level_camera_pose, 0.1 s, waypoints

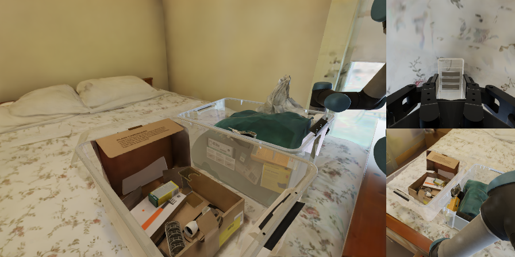R 620 479 880, 6 100 0, -84 5 54, 36. Camera 453, -1 41 91, 100 2 0
R655620470506600500416505554036

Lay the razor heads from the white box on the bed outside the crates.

R655620470506600500416505554055
